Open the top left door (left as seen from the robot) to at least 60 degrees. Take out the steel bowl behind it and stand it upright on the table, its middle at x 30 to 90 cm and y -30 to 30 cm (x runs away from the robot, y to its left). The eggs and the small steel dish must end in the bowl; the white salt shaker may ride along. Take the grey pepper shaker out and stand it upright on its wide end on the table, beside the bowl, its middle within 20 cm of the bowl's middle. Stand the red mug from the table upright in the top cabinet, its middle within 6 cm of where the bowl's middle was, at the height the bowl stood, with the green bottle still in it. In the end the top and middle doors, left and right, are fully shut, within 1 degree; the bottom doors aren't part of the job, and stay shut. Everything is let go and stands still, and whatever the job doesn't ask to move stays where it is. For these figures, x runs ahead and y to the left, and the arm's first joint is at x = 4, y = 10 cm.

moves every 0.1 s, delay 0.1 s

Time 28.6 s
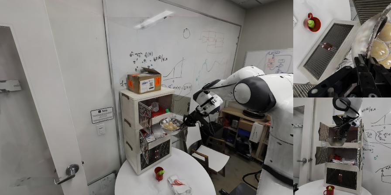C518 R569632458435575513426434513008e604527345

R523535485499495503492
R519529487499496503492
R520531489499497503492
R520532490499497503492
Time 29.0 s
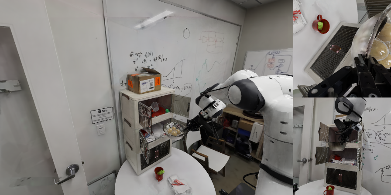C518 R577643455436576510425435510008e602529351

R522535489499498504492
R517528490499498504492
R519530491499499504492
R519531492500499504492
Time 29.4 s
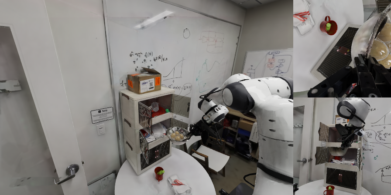C518 R584654454436576509424436510008e601532356

R521534492500499504492
R517528493500498504492
R518530493500498504492
R518531495500498504492
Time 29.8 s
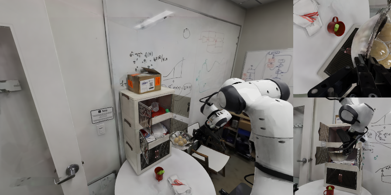C518 R590662452436577508424436509008e601536361

R520534495500499504492
R516528496500499504492
R516530496500499504492
R517532497500499504492
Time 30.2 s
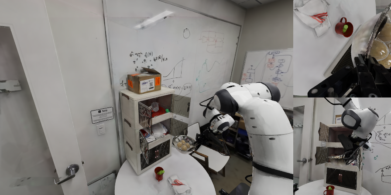C518 R598673451437577508423436509008e601541369

R519536497500499505492
R515529497500499505492
R515532497500499505492
R516533498500499505492
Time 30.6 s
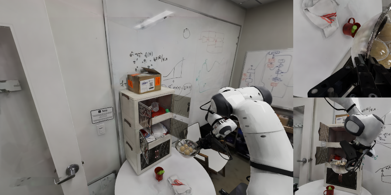C518 R604683450437577507423437508008e602548375

R517537499500499505492
R513530499500499505492
R514532499500500505492
R514534500500500505492
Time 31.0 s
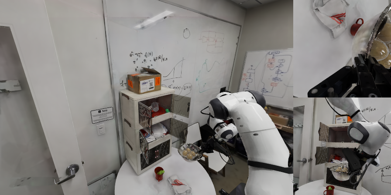C518 R610693450437578506423437508008e604554381

R516538500500500505492
R512531500500500505492
R513533500501500506492
R513535501501500506492
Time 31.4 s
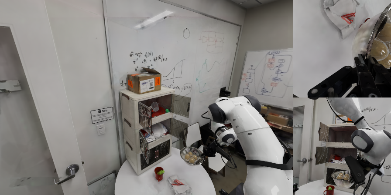C518 R616704450438578506422437508008e607564387

R515539502501500506492
R512532501501500506492
R512534501501500506492
R513536502501500506492
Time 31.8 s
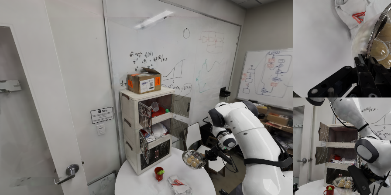C518 R621714451437578506423437508008e611572391

R514539504501500506492
R510532503501501506492
R511534503501501506492
R512536503501501506492
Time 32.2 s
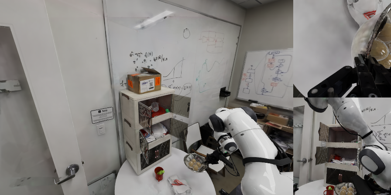C518 R626725452437578506423437507008e615582394

R513540504501501506492
R510532503501501506492
R509535502501501506492
R508538502501501506492
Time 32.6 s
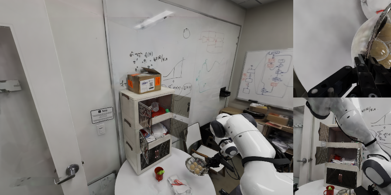C518 R631735453437578505423437507008e619592396

R506535502501501506492
R505539502501501506492
R504542501501501506492
R501541501501502506492
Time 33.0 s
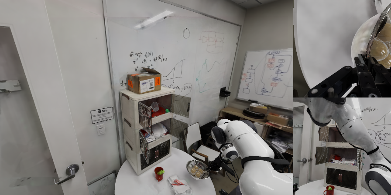C518 R634746453437577505423437506008e623603396

R500540501500502506492
R499537501500502505492
R498533501500503505492
R498522502500503505492
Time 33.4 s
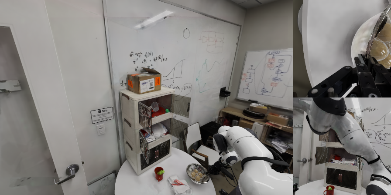C518 R634759453436577505423436504008e626615394

R499513502499504504492
R499505502499504504520
R499501501499504504520
R499501499499504504519
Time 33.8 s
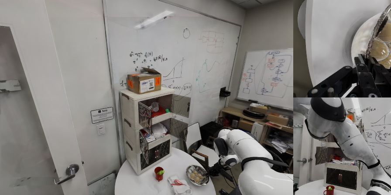C518 R634761455436576505424435504019e628620393

R499502496498504504509
R500503494498504504500
R500502495499502503500
R500502497
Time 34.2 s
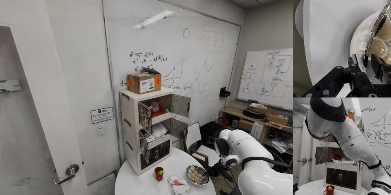C518 R634762454433574507426433507029e629621392

hold
R498500501
R498499501
hold
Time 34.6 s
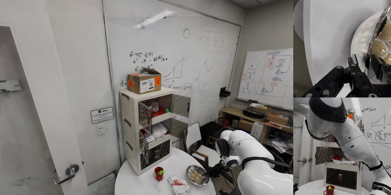C518 R634762454432573507427432507029e630621392

R509489497
R518479496
R520468497505497497500
R520458499511494496500e507449506
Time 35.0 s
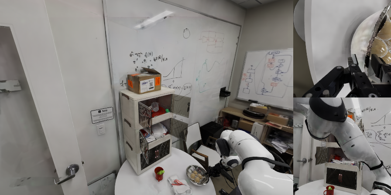C518 R636761454433574507426433507029e630620392

R509458499517491495508e502442507
R500463498521489493508
R491469496522488491509
R485474495522488490500
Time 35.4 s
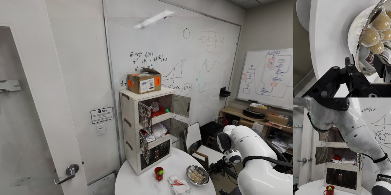C518 R640751458436575515424437488037e631610394

R484477495522488489505
R485478495522488488500
R486480495522487488500
R487481495521487487500
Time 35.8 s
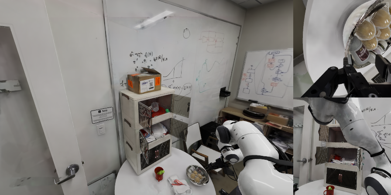C518 R635747460440576524421448466042e629602395

R488484495521487487500
R489486495521487486500
R489489495521487486500
R489491495520488486500
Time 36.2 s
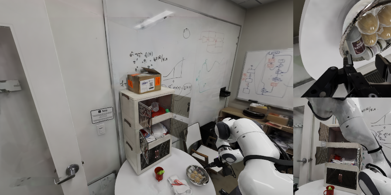C518 R632745462443576532422463450042e627597395

R492492493514491488500
R494493492513491488500
R494493493513491488500
R494493494513491488500
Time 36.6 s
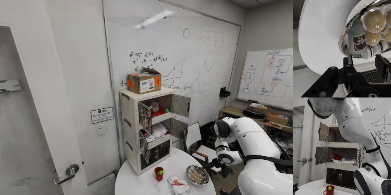C518 R630745464447575539424479438042e626595395

R494493494512492487500
R494494494512492487500
R495493492508494489500
R497493490505496492500
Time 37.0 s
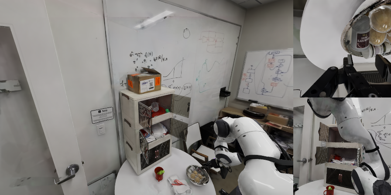C518 R628745465450574545428493431042e625595395

R500493489502497493500
R501492489501498494500
R501492489501498495500
R501492489501499495500
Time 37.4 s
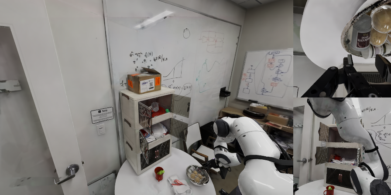C518 R627745465451574546429497429042e624594395

R500494490500499496500
R499496490
R498499492
R499501495
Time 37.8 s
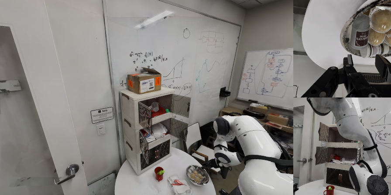C518 R627743464453575546430500429042e624591395

R500502498
R501502501
R501502502
R501502503
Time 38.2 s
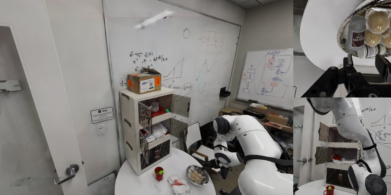C518 R627743462453576546430500429042e624590395

R501502503
R501502503
R501502503
R501502503
R501502503
R501502503
R501502502
R501503501
R501503500
R501503500
R501502500
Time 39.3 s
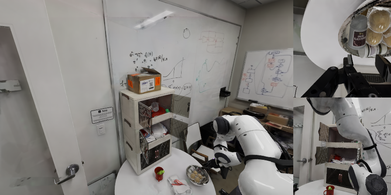C518 R627743463453576546430500429042e624590395

hold
hold
hold
hold
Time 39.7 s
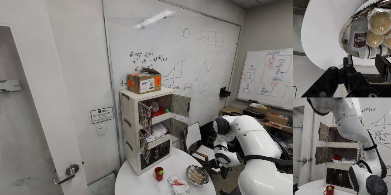C518 R628744463454576546430500429042e624592395

hold
R497509501
R496520503
R494529504500499501500
R493535506
R494535506
R494532508e491535502
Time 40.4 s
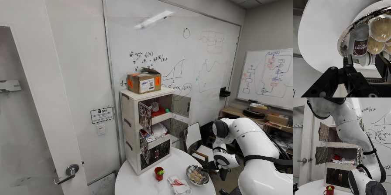C518 R626750463453576545431500428042e624597396

R495527508e489531502
R495523508
R495521508
R495519507
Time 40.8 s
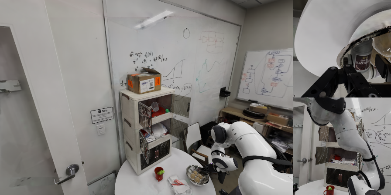C518 R625759465453575546430500429042e623606396

R495519507
R496520506
R498517503
R499514501
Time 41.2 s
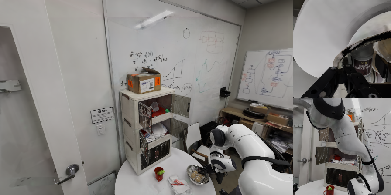C518 R623762467452574547430500429042e622610396

R500512498499499499460
R501510497499499498460
R501508497499499498462
R501506497499499498467
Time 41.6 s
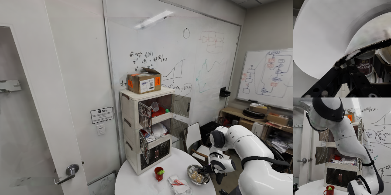C518 R623764468452574547430500429034e622613395

R501506497499499499467
R500505497499499499467
R500504497
R500503497
